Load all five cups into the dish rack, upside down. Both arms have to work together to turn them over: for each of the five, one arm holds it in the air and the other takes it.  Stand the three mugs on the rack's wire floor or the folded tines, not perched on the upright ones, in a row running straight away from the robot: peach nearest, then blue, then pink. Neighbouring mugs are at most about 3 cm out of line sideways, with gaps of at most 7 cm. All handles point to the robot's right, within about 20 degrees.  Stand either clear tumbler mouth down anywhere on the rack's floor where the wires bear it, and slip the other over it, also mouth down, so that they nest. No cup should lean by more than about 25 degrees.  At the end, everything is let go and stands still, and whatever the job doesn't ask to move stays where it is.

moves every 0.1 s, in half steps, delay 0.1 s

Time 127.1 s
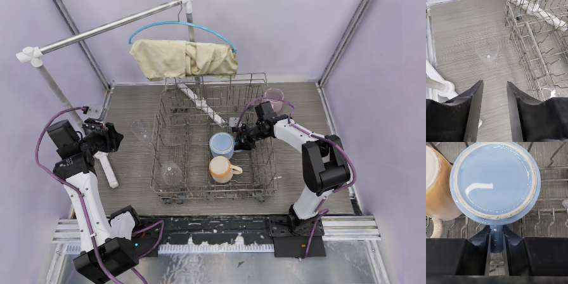C560 R520717372419558501502502600015 L415674365524543587597498475037

R506508497
R506508497
R506508497
R506508497
R506508497
R506508497
R506508497
R506508497
R506508497
R506506497
R506506497
R504506498498500498523
R502504500498500498523
R502502500500500500521
R496496498
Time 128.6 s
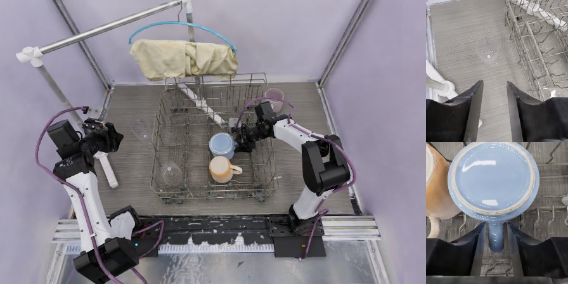C560 R521718372420560502503501600036 L415674365524543587597498475037

R498490498501498506500
R502488500501498506500
R520476498501498506500
R538462499501498506500
R552436500
R565408508503502506500
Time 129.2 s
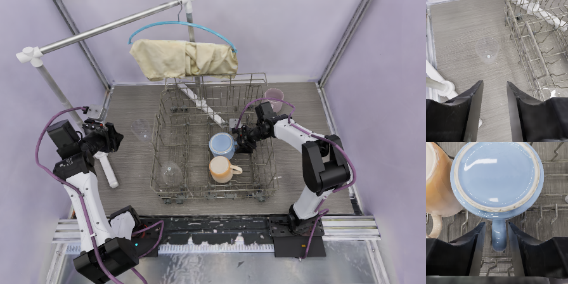C560 R523718371421561500502503600037 L415674365524543587597498475037

R574384520506510503500
R579366529510516499500
R580366545512524497500
R590370563513534493500
R586402563507536493500
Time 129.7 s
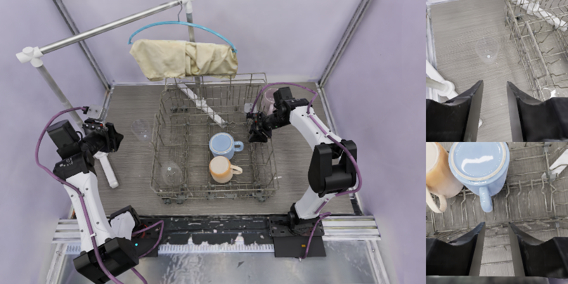C560 R537702378424564509514502599037 L415674365524543587597498475037

R577430560501534494500
R565446561500532496500
R544466546498524500500
R545474552498526502500
R549472558502526502500
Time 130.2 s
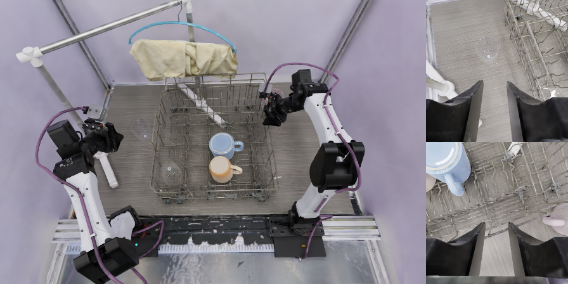C560 R550692389432569525533498594037 L415674365524543587597498475037

R557464575506530501500
R550466566506526501500
R548472566508526501500
R548476572508526501500
R558476587510530501500
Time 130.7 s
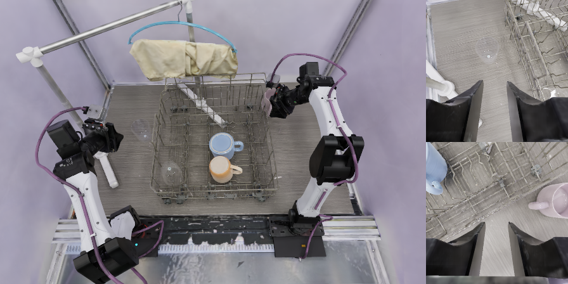C560 R558691398439572533547499588037 L415674365524543587597498475037

R551474578512524503500
R551480580514526503500
R549484580514526503500
R554484596516528503500
R545482584516522503500
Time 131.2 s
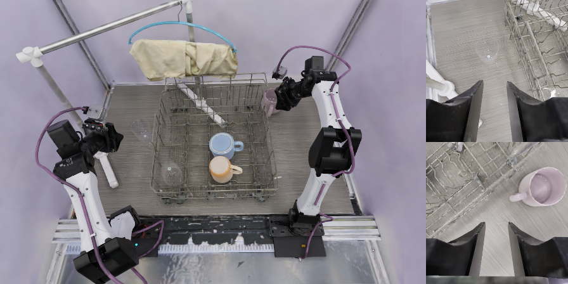C560 R568693410447574542561498579037 L415674365524543587597498475037

R544490587516522503500
R542494587516522503500
R543496601520524502500
R537492585518518502500
R535498585518518502500
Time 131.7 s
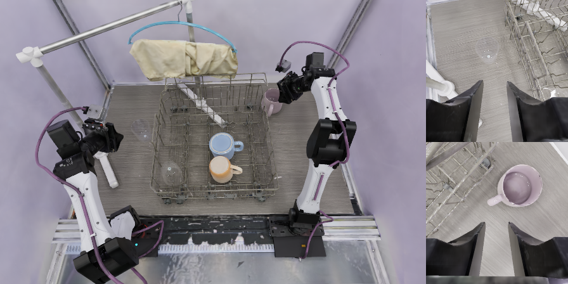C560 R574698423455574550571496570037 L415674365524543587597498475037

R532500588518518502500
R531506600522518502500
R527502586520516502500
R525504578518514502500
R522496572520512502500
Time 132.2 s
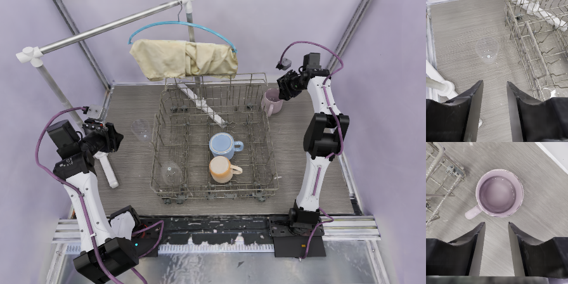C560 R578707434461575554578495562037 L415674365524543587597498475037

R520486575522512504500
R518486569522510504500
R517484561520508504500
R515480555520506502500
R514474551518506502500
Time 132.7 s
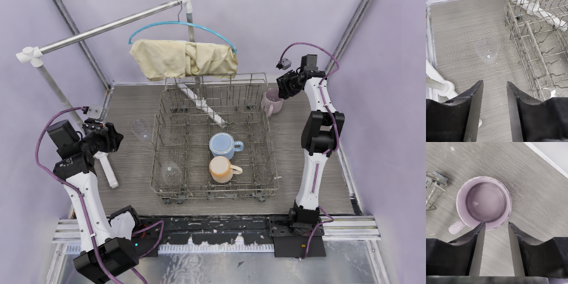C560 R580713441465574558582494556037 L415674365524543587597498475037

R514472547520504502500
R514474545518504502500
R514478541518504502500
R512480543516504503500
R511476539516502503500
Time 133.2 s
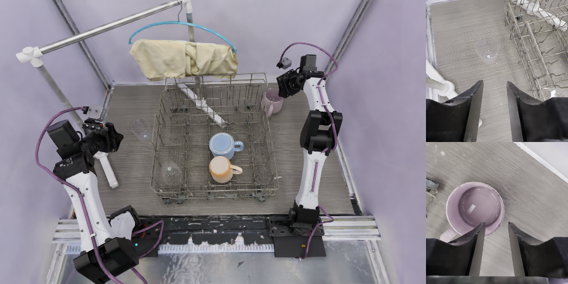C560 R582715444468573560584493553037 L415674365524543587597498475037

R511470535518500502500
R509464529518500502500
R508462527518498504500
R508462525516498505500
R508464523516498505500
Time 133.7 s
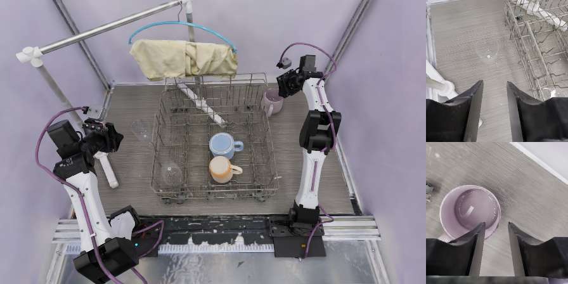C560 R582716446469573561585493552037 L415674365524543587597498475037

R502466522514498503500
R500470518512498503500
R499474512508498503500
R501484506506498503500
R500492500
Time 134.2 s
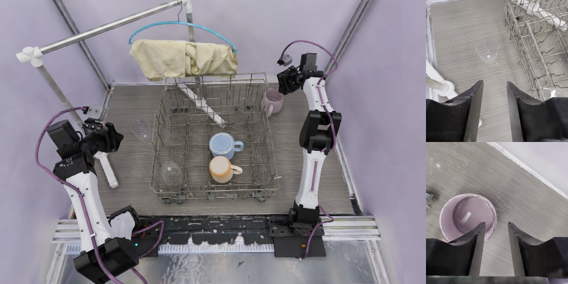C560 R582712449468568565584490553037 L415674365524543587597498475037

hold
R499504494
R497504494
R497504494
R497504494
R497504494
R499502494
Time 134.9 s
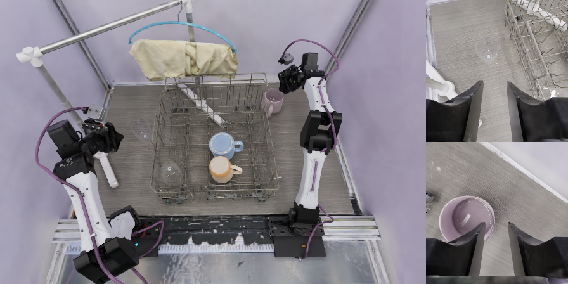C560 R582711450467567566584490553037 L415674365524543587597498475037

R500500496
R500496498
R500494498
R500492500
R500492500
R500492500
R500492500
R498500504498498498500
R497506508496496498500
R493520517490494499500
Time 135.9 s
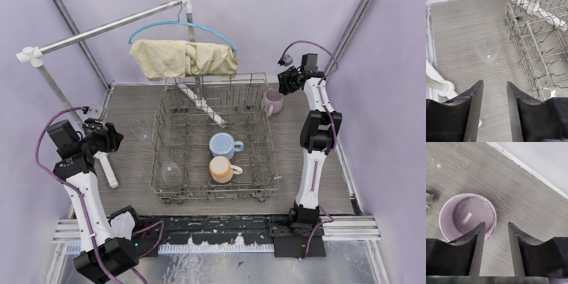C560 R582712449466568565584491553037 L415674365524543587597498475037

R492544523488492499500
R491576515480492500500
R488608495472490502500
R485606487474490502500
R485584485480492502500
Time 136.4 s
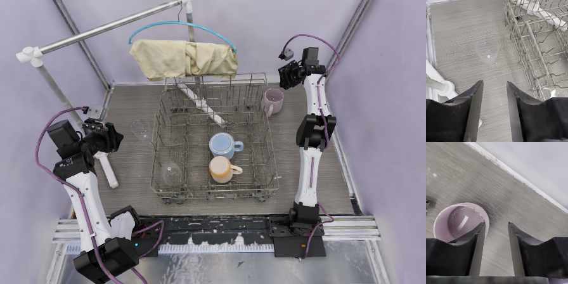C560 R583711454466568565584491553037 L415674365524543587597498475037

R485566491486492501500
R486564497490492501500
R484568499490492501500
R484570501490492501500
R486574501490494501500
R484576503490494501500
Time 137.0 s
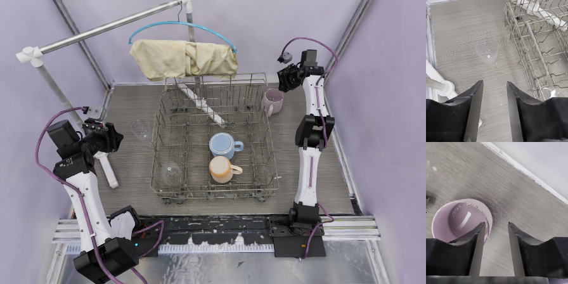C560 R583714453465570562584493554037 L415674365524543587597498475037

R486566503492494501500
R486558505494494501500
R484558505494494501500
R484558505494494501500
R486558503494494501500
R486558503494494501500
R486556501492494501500
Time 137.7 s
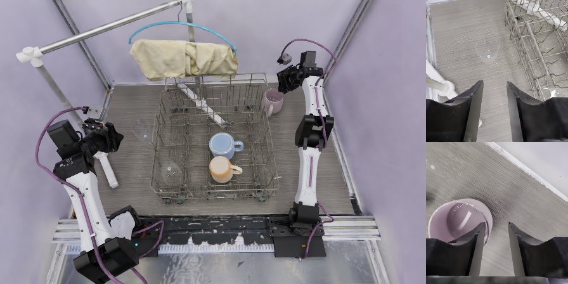C560 R583717454465571561583494555037 L415674365524543587597498475037

R486542501494494499500
R490518501
R496488498
R504470500
R508470501
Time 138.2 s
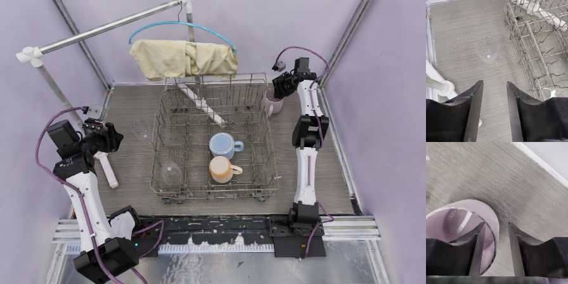C560 R580727453463574556581497558037 L415674365524543587597498475037

R508470501
R508476499
R508484497
R508488497
R506488497
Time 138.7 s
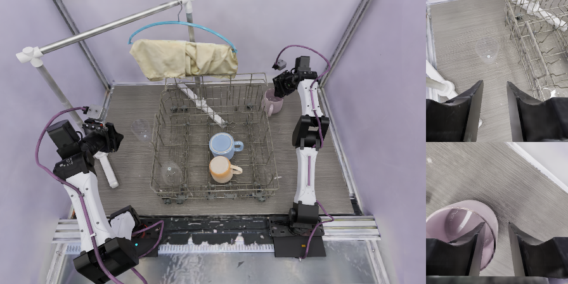C560 R580725454463573557581496558037 L415674365524543587597498475037

R504490498
R502492498
R502496500
hold
R502504502
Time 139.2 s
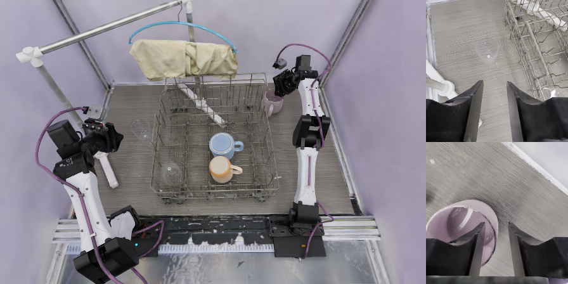C560 R580723453463573558581495558037 L415674365524543587597498475037

R502506502
R502504502
R500504502
R500504502500502500463
R500504502500500500463
R502508502500502500476
R500506502500502502495
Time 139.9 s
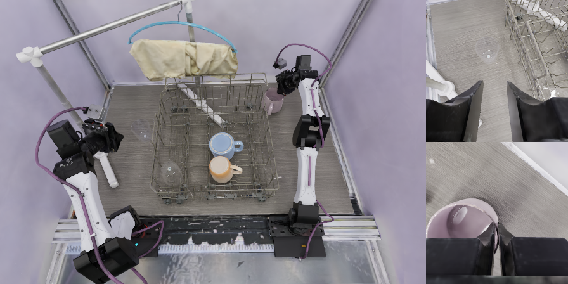C560 R580723453464573558581495558006 L415674365524543587597498475037

R498506502500500502495
R500506500500500502495
R498506500
R498506500
R498506500
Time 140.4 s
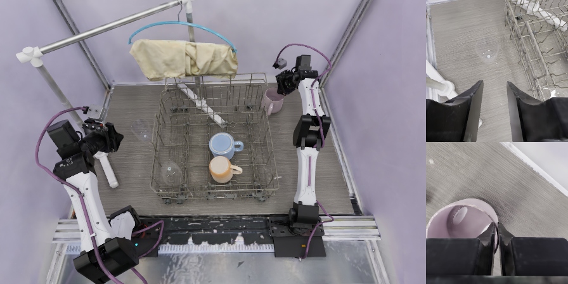C560 R580723454464573558581494558006 L415674365524543587597498475037

R498506500
R498506500
R498506500
R498506498
R498506498
R500496496 L502500502498498498500
R499488492 L504500506496496496500
R504462482500502500495 L511500511491492493500
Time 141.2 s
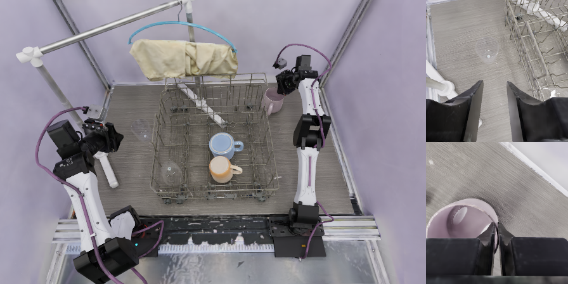C560 R580723454464572559581494558006 L415674365523543587597498475037

R512436471 L515500517489490489500
R516412456502506500495 L522494520489486485500
R524386450506508499495 L520486522491482485500
R526366452510510499495 L516476525493480487500
R529344459520514496495 L516472527495478486500
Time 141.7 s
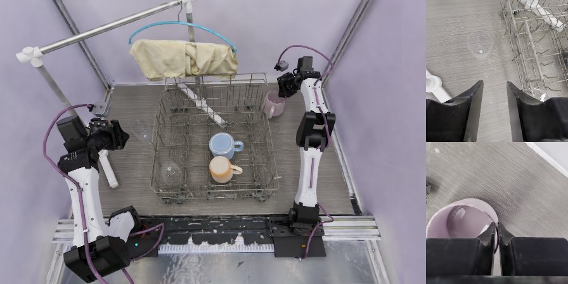C560 R581722448464575555582498557006 L419678367523550584597489480037

R521360482524512494495 L508472521499482490500
R520362474525516492495 L512474523499480490500
R518368480527518492495 L512472523499480490500
R520368470529526491495 L521468530501478490500
R519354464535532489495 L523466532501476488500
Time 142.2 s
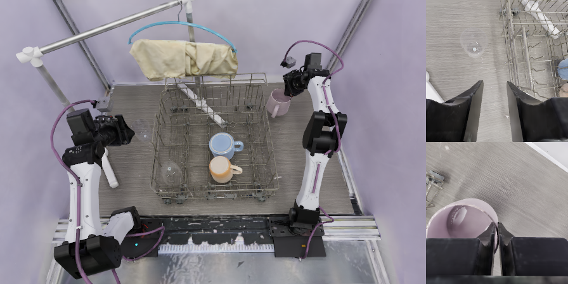C560 R584709438469575559586496551006 L423678370520554582597479491037

R519346468539534489495 L523466532501476488500
R517358490539526489495 L510464527505480492500
R516356495543524490495 L511462529507478491500
R509364489545524492495 L517462529507478489500
R505368467543528492495 L529458534507478487500
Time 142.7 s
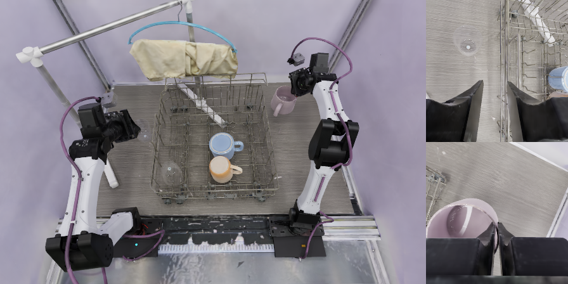C560 R587696430482570569593488536006 L428678373515558580596472502037

R502374480540522493495 L521458530509482489500
R499356484546522494495 L519458531509478489500
R500352482552522496495 L521458530511476489500
R501358464552524498495 L531454535511476487500
R500358450552526500495 L537454535511474485500
